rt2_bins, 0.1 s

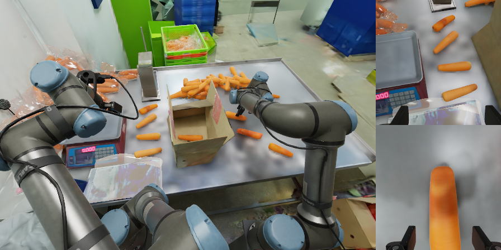R 740 -289 66, 5 19 -98, -96 29 0, 68. L 370 365 429, 48 1 -88, 0 -100 -1, 88. Camera -112 24 935, 64 3 -77, 3 -100 -1

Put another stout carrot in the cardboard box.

0 128 129 125 129 128 129 58 128 128 128 128 128 128 0
